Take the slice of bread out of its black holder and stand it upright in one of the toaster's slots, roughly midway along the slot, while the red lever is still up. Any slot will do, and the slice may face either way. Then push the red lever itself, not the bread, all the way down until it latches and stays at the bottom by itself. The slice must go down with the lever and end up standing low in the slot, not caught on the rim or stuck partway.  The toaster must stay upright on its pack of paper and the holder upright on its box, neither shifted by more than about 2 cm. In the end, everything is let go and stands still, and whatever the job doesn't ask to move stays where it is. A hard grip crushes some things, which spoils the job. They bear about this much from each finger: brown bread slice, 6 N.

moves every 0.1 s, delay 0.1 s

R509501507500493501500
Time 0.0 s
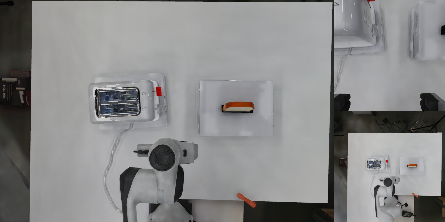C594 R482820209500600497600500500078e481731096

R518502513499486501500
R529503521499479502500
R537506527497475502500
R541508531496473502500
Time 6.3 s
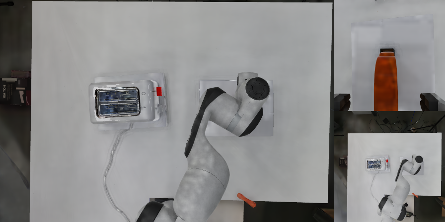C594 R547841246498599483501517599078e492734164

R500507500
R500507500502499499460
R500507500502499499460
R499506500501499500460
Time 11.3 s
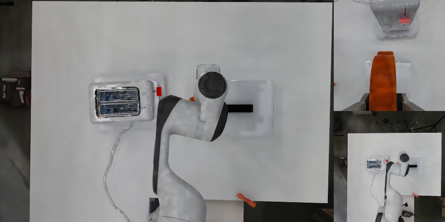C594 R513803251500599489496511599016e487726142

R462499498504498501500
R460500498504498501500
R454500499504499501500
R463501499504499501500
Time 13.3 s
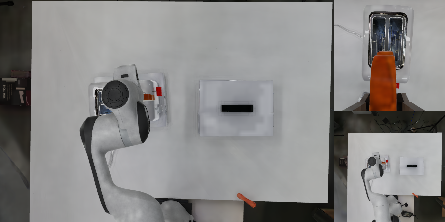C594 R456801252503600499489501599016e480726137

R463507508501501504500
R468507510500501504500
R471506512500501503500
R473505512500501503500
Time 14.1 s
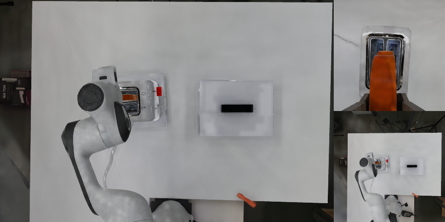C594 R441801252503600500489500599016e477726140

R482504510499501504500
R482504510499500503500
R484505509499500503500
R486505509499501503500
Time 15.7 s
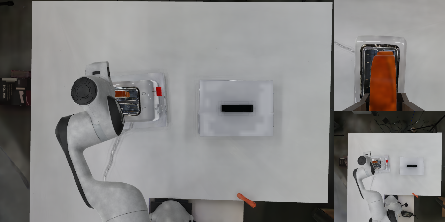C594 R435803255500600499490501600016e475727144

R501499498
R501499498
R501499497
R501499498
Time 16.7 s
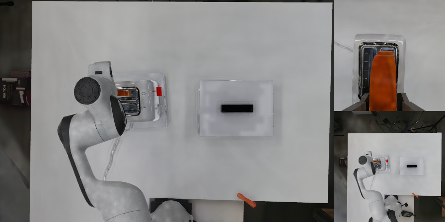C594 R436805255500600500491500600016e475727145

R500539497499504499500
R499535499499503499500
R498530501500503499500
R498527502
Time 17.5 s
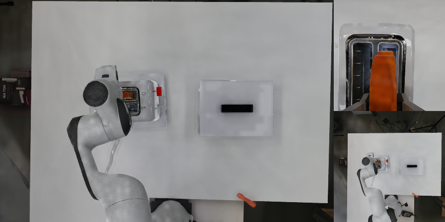C594 R437821254499600500492500600016e474728148

R498518501
R498518501
R498517501
R498514501
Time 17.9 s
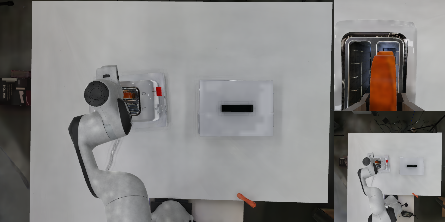C594 R437824254499600500492500600016e474728149

R498511501
R498509501
R498508500
R498507500
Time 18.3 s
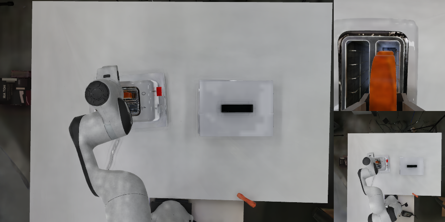C594 R437825255499600500493500600016e474728150

R499506500
R500503501
hold
hold
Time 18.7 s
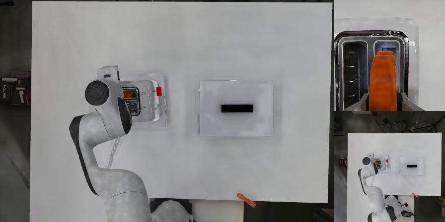C594 R437827255499600499495500600015e473729150

hold
hold
R500494500500499499533
R500487500500499499533
R508475501500499499521
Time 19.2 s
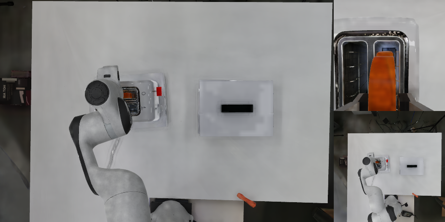C594 R437827255499600499495500600038e473729150

R516463502
R531463503500500502500
R544467503500499505500
R550475501500498507500
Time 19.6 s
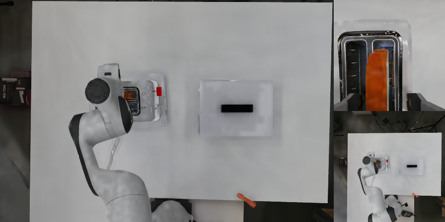C594 R440821256499600500496500600047e474728149

R552483499499498512500
R550489497498498516500
R546492495498498517500
R545497494498498518460
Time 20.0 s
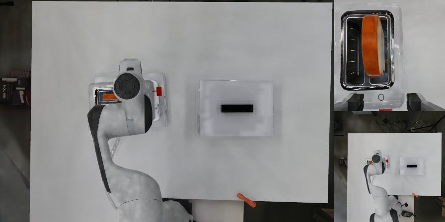C594 R454818260489599500497500600047e478727147

R544501494499498519460
R540503494499498519467
R532515495499498519489
R524525497499498519500
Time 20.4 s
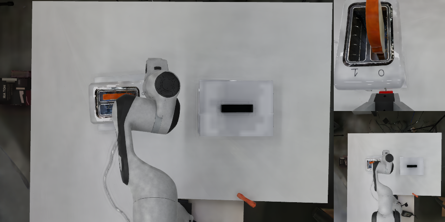C594 R468820260472596499498500600000e481728148

R516532499499497518500
R509526500499497513500
R503523500500497510500
R498517500501497508500
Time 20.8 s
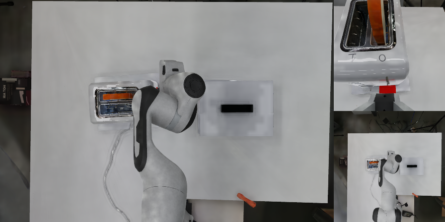C594 R474829259458591498498501600000e482729153

R495513501502497507500
R497511501502498506500
R498510501502498505500
R499509500502498504500
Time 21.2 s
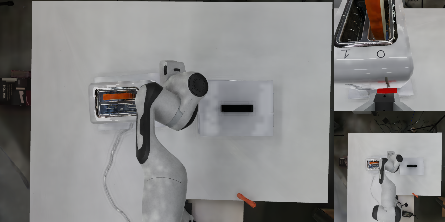C594 R473835259454589497497502600000e482730157

R499508500502498504500
R499507500503498504500
R499506501503498504500
R499505501503498504500
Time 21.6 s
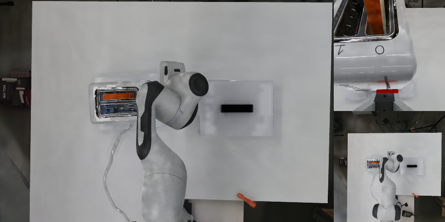C594 R473838259453588496497503600000e482731159

R499502501503498504500
R499500501503498503500
R500498500503498503500
R499497500503498503500
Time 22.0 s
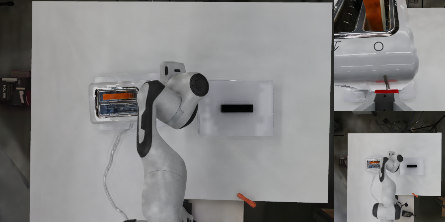C594 R472840259452588496497503600000e481732160

R499496500502498503500
R499496500502499503500
R500496500502499502500
R500497499
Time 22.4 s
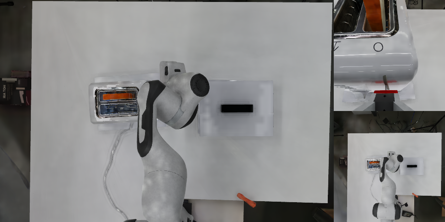C594 R472840259451587497496501600000e481732160

R500497499
R500497499
R499498498
R499498498
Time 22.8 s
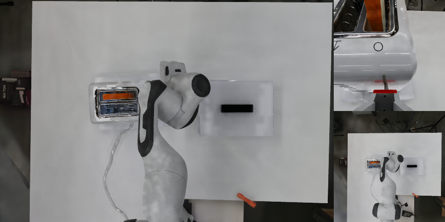C594 R472840260451587498496500600000e482732160

R499498498
R500509499
R500520499
R501530499
R502535501
R502536503
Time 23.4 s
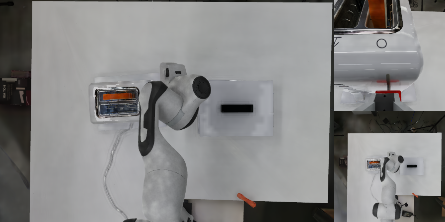C594 R472843258449586498496500600000e481732161

R501528505
R501526505
R501524505
R501523505
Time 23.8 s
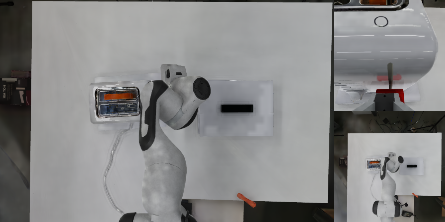C594 R472848258449586498496500600000e481733164

R501523505
R501522505
R501522505
R501522505
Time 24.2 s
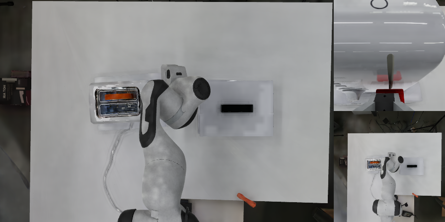C594 R472852258449586498496500600000e481734166

R501520505
R501517505
R501514505
R501512505
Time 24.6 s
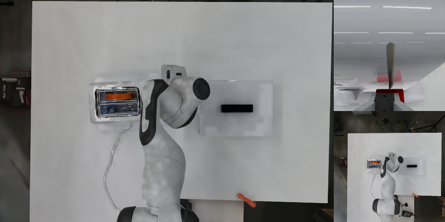C594 R472854258449586498496500600000e481735168

R501512505
R501511505
R501508505
R501505505
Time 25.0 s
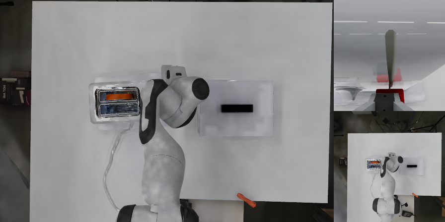C594 R472856258450587498496500600000e481736169

R501501505
R501498505
R500496503
R500496501
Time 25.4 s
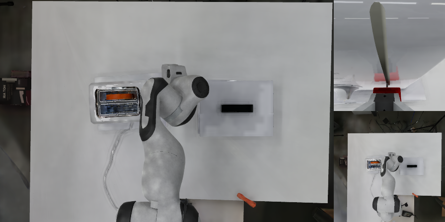C594 R473858259451587498496500600000e480737171

R499497500
R498498498
R498498498
R498498498
R498498498
R498498498
R498498498
R498498498
R498498498
R503480498
R508462498
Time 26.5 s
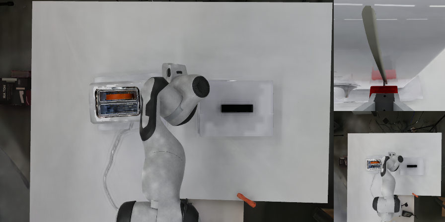C594 R473857260450587498496500600000e481737170

R518444499500499501540
R529431498499500500540
R539426498499501499540
R543426497499502498540
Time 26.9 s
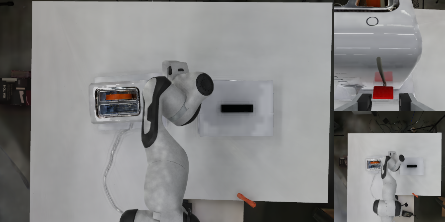C594 R474847261449586497494499600030e482734166

R533448496499502498532
R521471496498502497520
R511491496498501497500
R506502496497501497500
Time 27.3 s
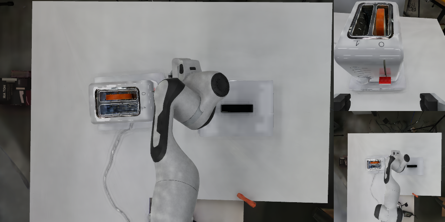C594 R483827261448585499495497600077e485730156

R506504497497501497500
R506504497497501497500
R505504498498501497500
R504503498
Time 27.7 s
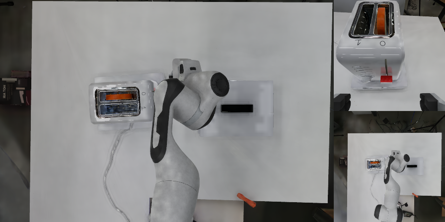C594 R484828260449586498495499600077e485730156

R503502499
R502502500
hold
hold
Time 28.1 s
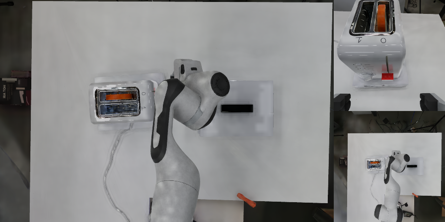C594 R485828260450587498496500600077e485730156

hold
hold
hold
hold
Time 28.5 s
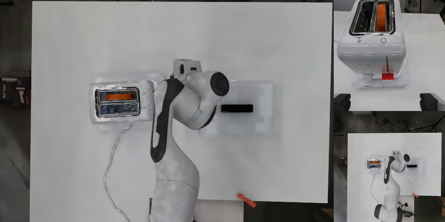C594 R485828260450587497495500600077e485730156

hold
hold
hold
hold
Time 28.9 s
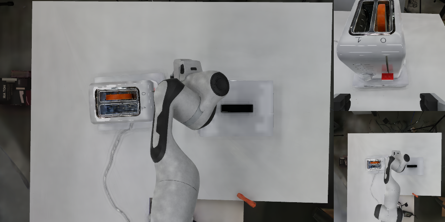C594 R485828260450587498495500600077e485730156

hold
hold
hold
hold
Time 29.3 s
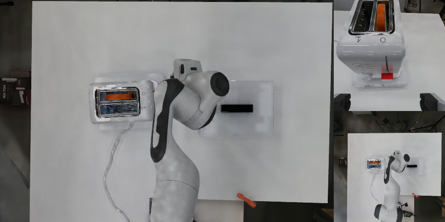C594 R485828260450587498496500600077e485730156

hold
hold
hold
hold
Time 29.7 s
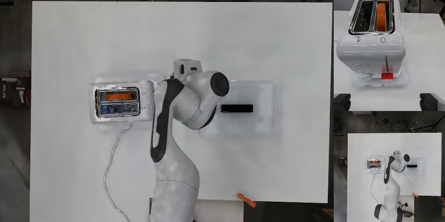C594 R485828260450587498496500600077e485730156

done
